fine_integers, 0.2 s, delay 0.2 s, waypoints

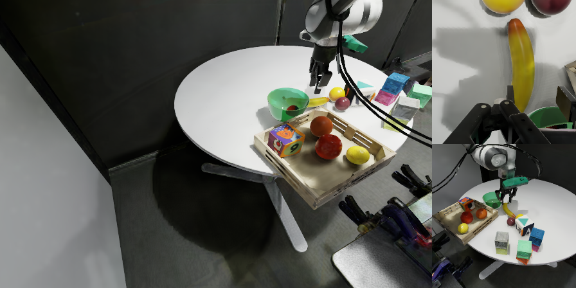R 658 -82 92, -1 0 -100, -91 42 1, 53. Camera 145 538 554, 66 -25 -71, -42 -90 -8
65752,-8225,9207,16852,-26445,-107,5277

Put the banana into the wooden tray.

66286,-8124,5555,16728,-26466,163,5336
